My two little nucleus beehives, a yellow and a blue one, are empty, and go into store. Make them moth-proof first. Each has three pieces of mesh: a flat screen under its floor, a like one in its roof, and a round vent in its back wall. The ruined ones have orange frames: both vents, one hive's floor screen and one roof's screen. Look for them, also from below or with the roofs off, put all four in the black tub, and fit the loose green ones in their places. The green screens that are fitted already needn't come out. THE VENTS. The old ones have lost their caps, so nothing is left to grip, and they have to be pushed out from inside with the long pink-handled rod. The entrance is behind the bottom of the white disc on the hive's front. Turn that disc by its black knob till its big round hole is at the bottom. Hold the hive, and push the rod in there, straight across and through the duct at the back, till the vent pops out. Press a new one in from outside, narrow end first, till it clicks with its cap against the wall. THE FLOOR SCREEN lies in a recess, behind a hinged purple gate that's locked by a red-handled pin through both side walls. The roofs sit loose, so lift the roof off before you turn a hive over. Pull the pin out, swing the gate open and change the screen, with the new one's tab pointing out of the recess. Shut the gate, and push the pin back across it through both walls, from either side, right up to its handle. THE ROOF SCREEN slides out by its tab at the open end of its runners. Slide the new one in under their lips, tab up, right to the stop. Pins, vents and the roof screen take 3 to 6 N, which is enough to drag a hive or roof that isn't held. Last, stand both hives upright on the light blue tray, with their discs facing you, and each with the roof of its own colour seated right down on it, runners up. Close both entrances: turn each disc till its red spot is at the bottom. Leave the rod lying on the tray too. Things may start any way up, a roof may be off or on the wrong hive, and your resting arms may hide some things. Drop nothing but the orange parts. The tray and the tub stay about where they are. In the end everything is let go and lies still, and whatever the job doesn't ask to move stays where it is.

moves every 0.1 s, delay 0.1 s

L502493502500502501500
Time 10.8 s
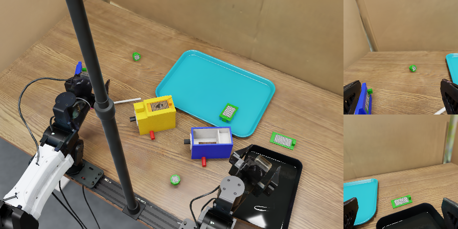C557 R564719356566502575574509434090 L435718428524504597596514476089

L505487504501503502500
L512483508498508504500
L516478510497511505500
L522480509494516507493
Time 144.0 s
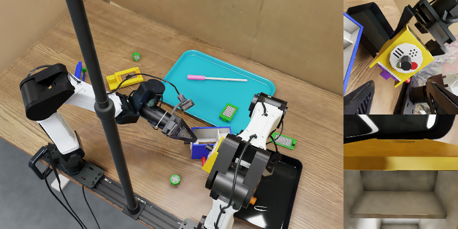C557 R542736358468594489460476412070 L516726373585528455498416446059

L499495499
L499498499
hold
hold
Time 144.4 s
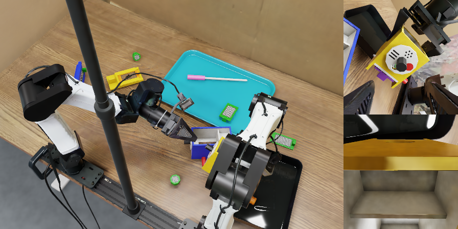C557 R542736358468594489460476412070 L516725373585526455497416445059

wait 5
L502501499500500501493
L505502497500500501493
L510503495500500501489
L515504494499500501492
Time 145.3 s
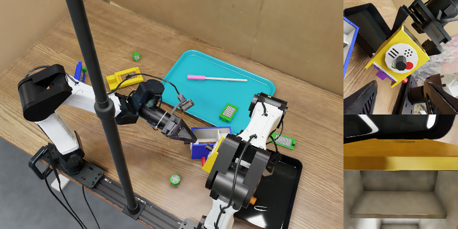C557 R542736358468594489460476412070 L516725372585527455497417445051

L520506494499500501489
L522507495499499502493
L519503498
L518501500499499500495
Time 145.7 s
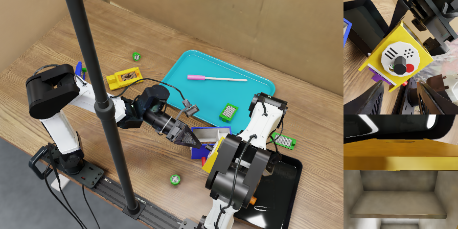C557 R542736358468594489460476412070 L520727368584527454497416445038

L517501500499499500495
L517502499
L513501500
L514500501
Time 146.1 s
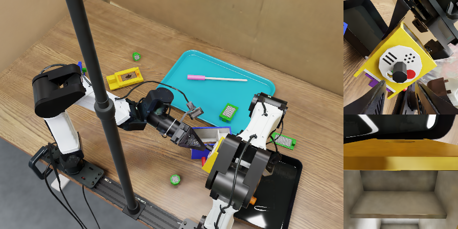C557 R542736358468594489460476412070 L523728367584527454497416446034

L515500501
L515501500
L513501501
L512501502
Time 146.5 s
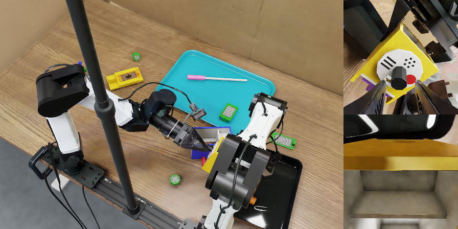C557 R542736358468594488460476412070 L525728366584527454497416446034

L511500502
L510500502
L509499503
L509499503
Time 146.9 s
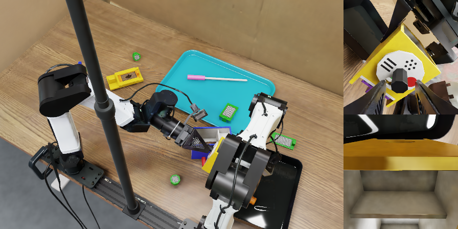C557 R542736358468594488460476412070 L525729366584527454498416446034

L509499503
L506500502
L503501501
hold
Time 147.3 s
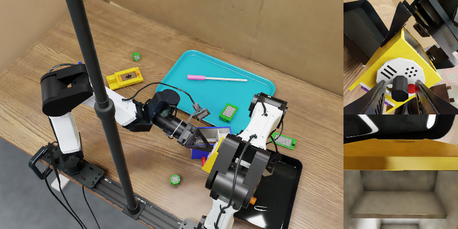C557 R542736358468594488460476412070 L527728366585527454498416446034

hold
hold
L500499500501500500473
L500500500501500500473
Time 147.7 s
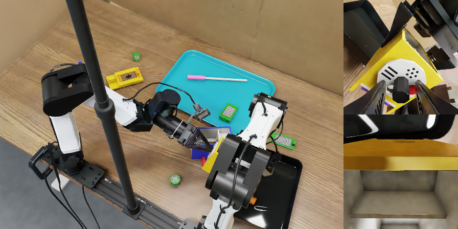C557 R542736358468594488460476412070 L528729366585527454498416446026

L500500500500500500489
L500500500500500500491
L500500500500500500491
L500500500500500500491
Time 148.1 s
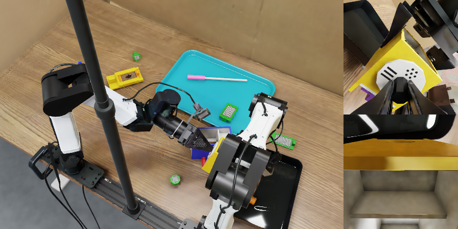C557 R542736358468594489460476412070 L528728366585527454498416446016

L500500500516505491490
L500500500532509483490
L500500500545513475490
L500500500552516472490
L499500500556517470490
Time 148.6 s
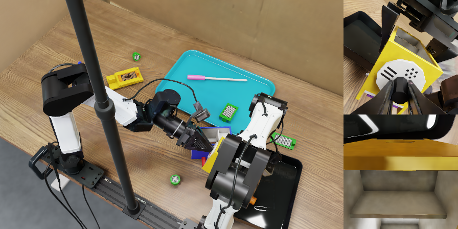C557 R542736358468594489460476412070 L528729366585527454481435427016

L499500500558517469490
L499500500558517469490
L499500500558517469490
L499500500558518469490
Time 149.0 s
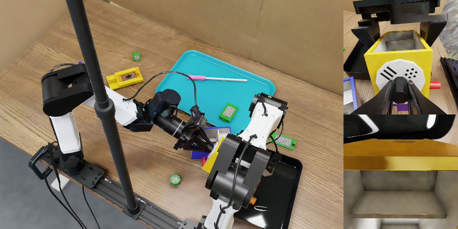C557 R542736358468594489460476412070 L528729367585528454455490411016

L499500499558518468490
L499500499543513477490
L499500500527508486490
L499500499514504492520
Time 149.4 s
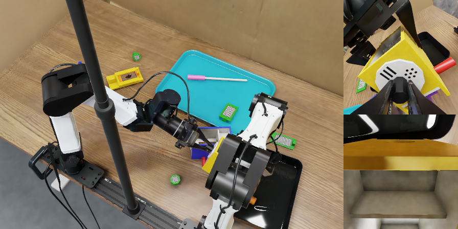C557 R542736358468594489460476412070 L528729367585528455447546429016

L499500499507502496520
L499500499504501498514
hold
hold
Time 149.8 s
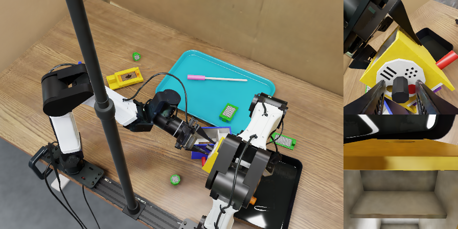C557 R542736358468594489460476412070 L528729367585528455447552433035

hold
L489504502498500502500
L480508505496500505500
L475506507496500504500
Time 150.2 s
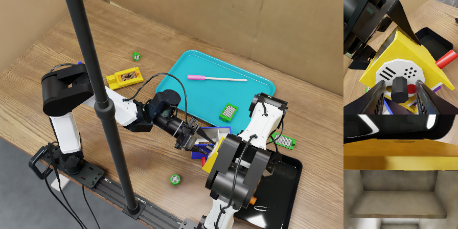C557 R542736358468594489460476412070 L527730367585529455447552433035

L474499509497501502500
L470498510497501502500
L465501509496501503500
L459509505492500507500
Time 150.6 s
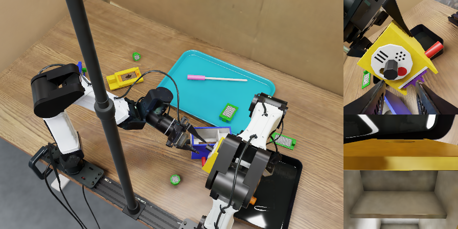C557 R542736358468594488460475412070 L520730369584531455445549432035

L457515501489499511500
L467513499490499509500
L469515496490499509507
L467521495489498511507
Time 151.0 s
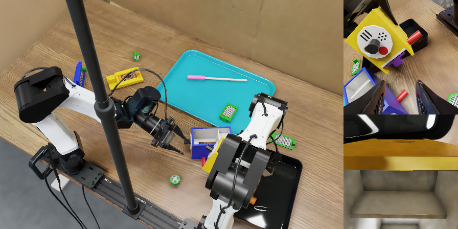C557 R542736358468594488460475412070 L508734370581536454442538428038

L465524494488498513500
L465524494488498513500
L464524493489498512500
L466522493489498511500
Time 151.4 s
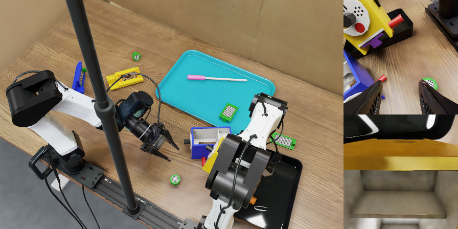C557 R542736358468594488460475412070 L499742368577543452439524424041

L466523492489498512506
L465524492488498512506
L467522492488498511500
L468524490488498512500
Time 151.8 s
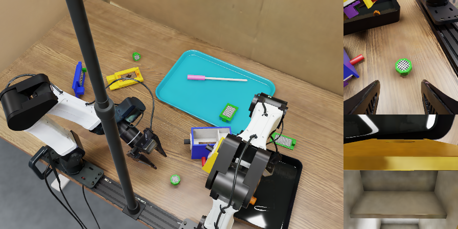C557 R542736358468594488460475412070 L488750366571549450439507421047

L470525489488498512500
L477519491490499509500
L490515492493499507506
L502512492496499505506
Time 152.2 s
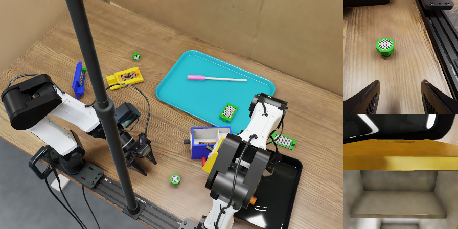C557 R542736358468594488460475412070 L481757363567553447441494419048

L509507494497498503500
L509504496497498503500
L509500500498498501500
L510498502
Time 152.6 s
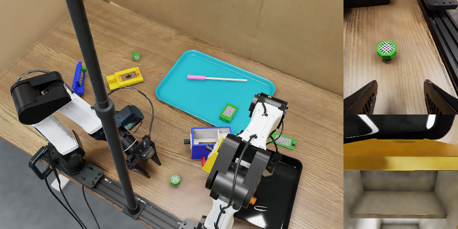C557 R542736358468594488460475412070 L484759362567553448441496420052

L512496502499498499500
L511496502
L509497501498499500500
L506498501
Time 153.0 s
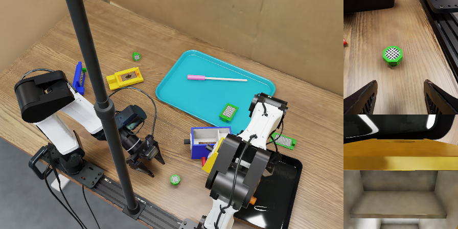C557 R542736358468594488460475412070 L487758363568552449441498419052

L508498501499500499500
L509498500500500498500
L507499499
L504499500
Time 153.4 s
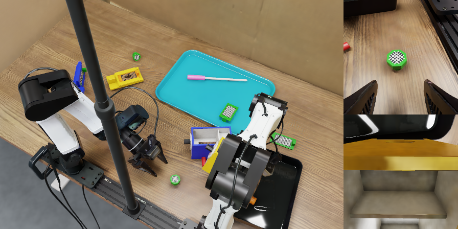C557 R542736358468594488460475412070 L490757363569551449440501420052

L502500500
hold
hold
hold
